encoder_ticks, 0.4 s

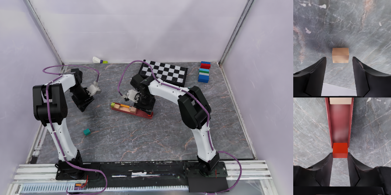R joints 42 121 96 -57 -2 -30, 309 -42 58, 7 13 -99, 95 -30 3, 29. L joints 5 116 81 -52 4 59, 362 356 26, 5 -7 -100, -81 -59 0, 49. Camera -189 -17 906, 57 -1 -82, -2 -100 0
2526,3420,3136,1397,2025,1702,29,2104,3373,2974,1451,2089,2718,49

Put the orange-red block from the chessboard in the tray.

2528,3441,3142,1390,2031,1703,19,2104,3373,2974,1451,2089,2718,49
